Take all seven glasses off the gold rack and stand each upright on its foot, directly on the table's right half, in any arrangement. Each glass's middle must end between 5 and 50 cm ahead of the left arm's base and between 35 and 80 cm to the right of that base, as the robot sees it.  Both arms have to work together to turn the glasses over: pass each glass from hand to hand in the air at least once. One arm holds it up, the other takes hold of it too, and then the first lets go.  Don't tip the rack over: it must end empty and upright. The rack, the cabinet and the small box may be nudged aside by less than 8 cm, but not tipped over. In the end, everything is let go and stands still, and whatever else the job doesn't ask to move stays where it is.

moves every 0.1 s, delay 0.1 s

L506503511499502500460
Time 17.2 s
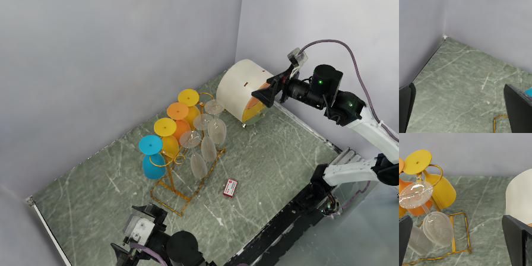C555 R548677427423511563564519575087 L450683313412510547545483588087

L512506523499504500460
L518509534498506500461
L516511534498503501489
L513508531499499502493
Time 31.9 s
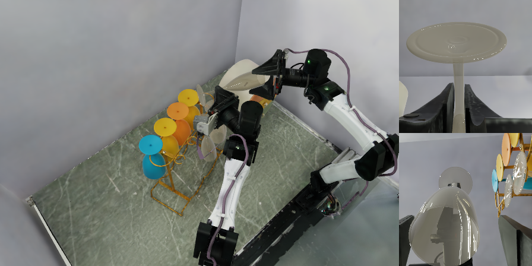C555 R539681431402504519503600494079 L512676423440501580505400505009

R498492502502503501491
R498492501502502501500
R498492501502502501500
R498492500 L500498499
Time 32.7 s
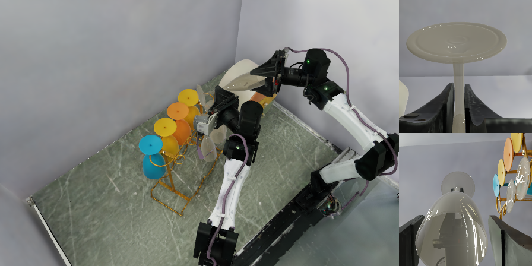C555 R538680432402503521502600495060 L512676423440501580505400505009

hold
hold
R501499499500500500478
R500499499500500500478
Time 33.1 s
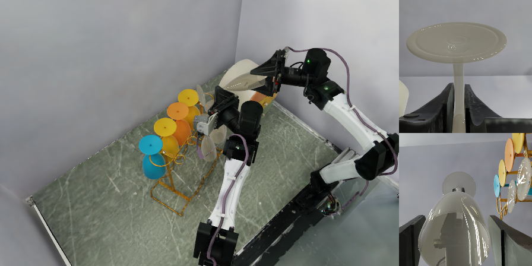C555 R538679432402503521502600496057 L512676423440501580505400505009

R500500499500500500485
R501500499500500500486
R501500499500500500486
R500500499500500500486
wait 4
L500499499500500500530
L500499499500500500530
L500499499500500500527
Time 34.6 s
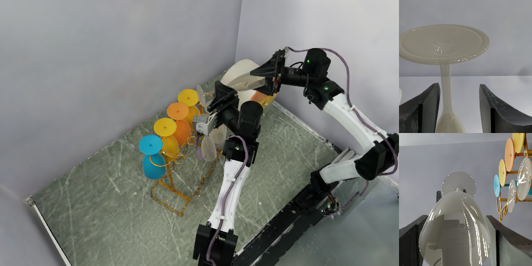C555 R538679432402503521502600496053 L512673421440500580504400502038

L509510495497500501500
L516510486497500501500
R510499503502501498490 L524513474496500503500
R519497506503502495490 L529514464495500505500
R521497506504502494490 L524510465496499506500
R531495507506502491490 L513511472495498509500
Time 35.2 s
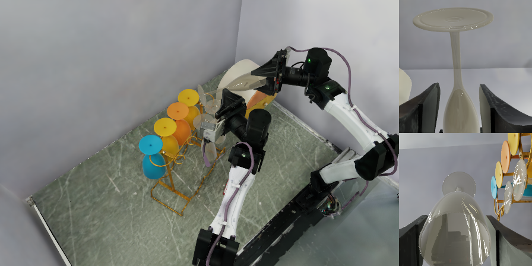C555 R540680433403505524504600496053 L519677415442501581506400506038

R537498505508500488490 L504517479493497513500
R541501506507500486490 L502525484490497516500
R543508506507499484490 L504529486488498519500
R541518506505498482490 L504527486488499520500
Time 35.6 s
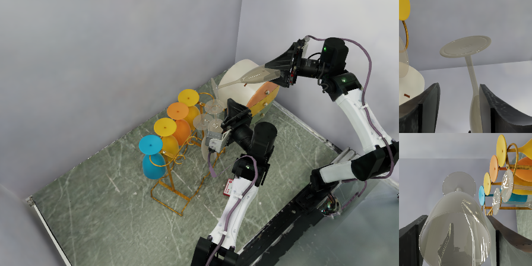C555 R553674438406511532514599507053 L521681409441499581516402511038

R534525506502496483490 L502522487490499518500
R534531505501496482490 L501520487490500519500
R534534502502496481490 L500520488489500520500
R528529498501495485490 L501519490490500517500
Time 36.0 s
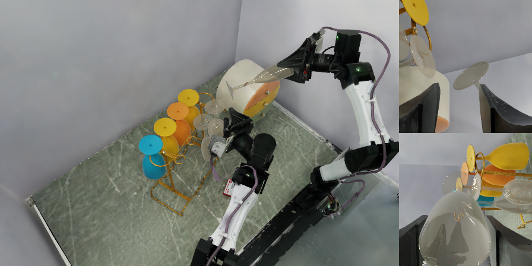C555 R565678442411525538532594513053 L520689405441497581532407520038

R527532496502495484490 L501520491489500518500
R526537495502495483490 L501520492489501520500
R523532497502496486490 L501520492490501518500
R522538499502497484490 L500519494489501519500
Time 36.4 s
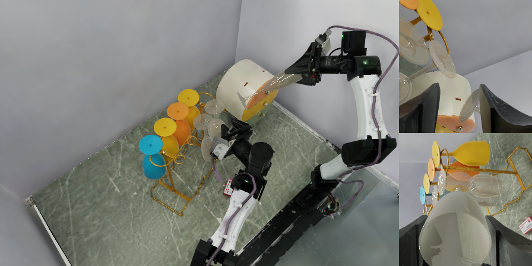C555 R574685443416538539547586518053 L519695403441495581545415528038

R521542499502498483490 L500517495489502519500
R518540499501498484490 L501516496490502518500
R520546500500499483490 L499518496489503519500
R522549498501499482490 L498518498489503521500
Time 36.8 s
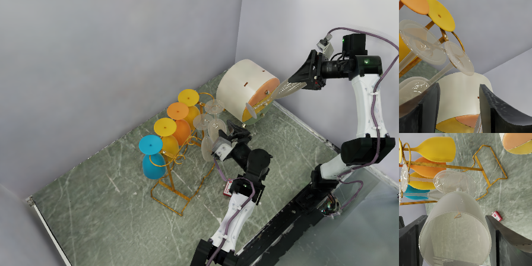C555 R580694443423549541561576523053 L517699401442493581557425535038

R519543497501499485490 L498517498489503519500
R522543496502499484490 L497517499489503520500
R524542497503499483490 L494517499489502521500
R521538497502499485490 L493516499490502519500
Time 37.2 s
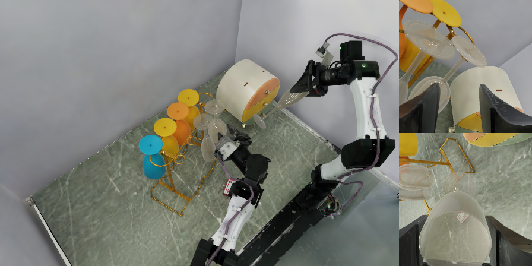C555 R586705443433560543573564525053 L516704400445492583568439539038

R524539498503499483490 L491518499489501521500
R527539500505499481490 L491518500488502522500
R523533501504499485490 L492516500490502519500
R528533500504499483490 L491518500489502520500
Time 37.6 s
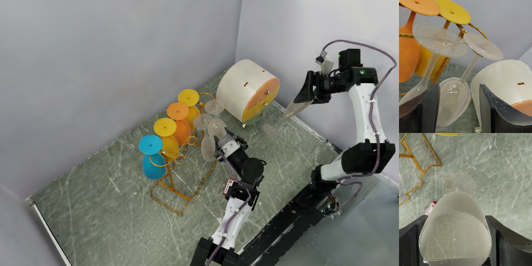C555 R592715441444570545583549528053 L513709399447490584578455544038

R531533500505499481490 L490518501489502522500
R526529500504499485490 L492516500490502518500
R529530498504498483490 L490517501490502520500
R532529498505498482490 L491518501489502521500
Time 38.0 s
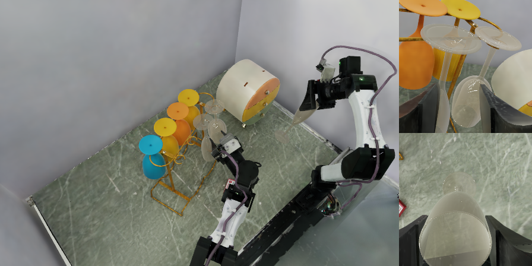C555 R600722440456576548590532530053 L509712399449489585584472547038

R528526499504498485490 L492517501490502518500
R527527498503498485490 L494515501492501514500
R524525500503498487490 L497512501494502511500
R522527500502498488490 L497513501495502509500
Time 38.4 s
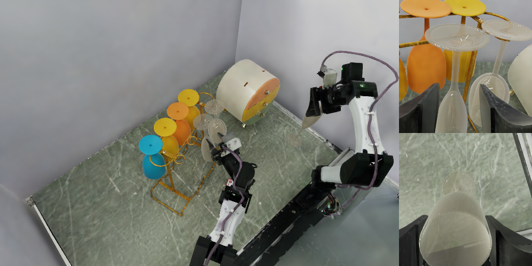C555 R608727439468579552593516533053 L506715398451488586587487548038

R520525499502499489490 L497514501495501508500
R515519501501499492490 L497513501496501506500
R511517502501499495490 L498512501497501505500
R509516502500499497490 L499512501497501504500
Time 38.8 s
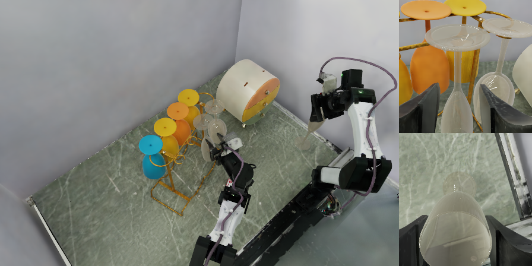C555 R613732438476581554594505534053 L505715398452488587588492547038

R507518501499500498490 L498513501497501503500
R505518500499500498490 L499513501497501503500
R504517500 L499512501497501502500
R504517501500500499490 L500508501
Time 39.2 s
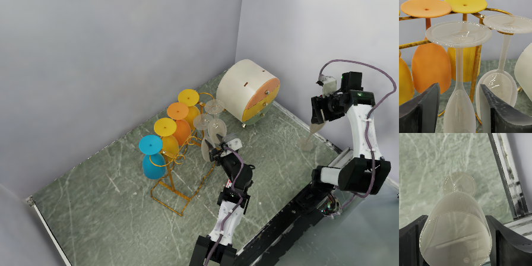C555 R614735438479581555594501534053 L505717398453488587588494547038

R504515501 L501504501
R503513501 L500503501
R502510501 L500503501
R501508501 L500503501
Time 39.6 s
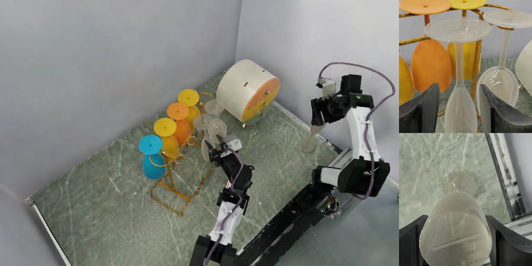C555 R615737438480581556594499535053 L505717398453488588588495546038

R500509500 L500503501
R500509499 L500502501
R500508499
R500505500
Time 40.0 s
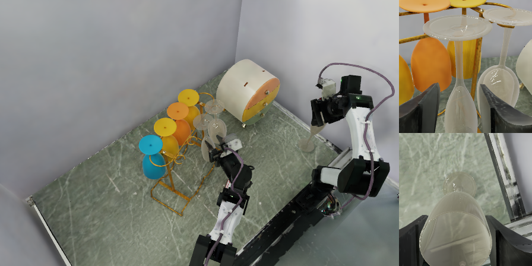C555 R616738438481581555594499534053 L505718398453489588588496546038

R499502501
R498501501
R497501500
R497501500
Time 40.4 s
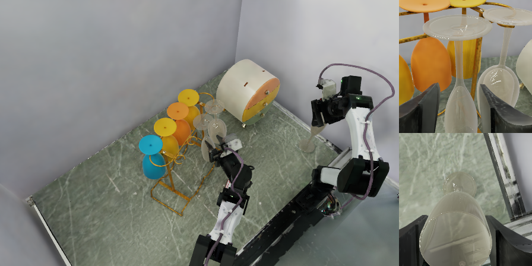C555 R616739438481581555594499534053 L505718398453489588588496546038

R498501500
R498501499
hold
hold
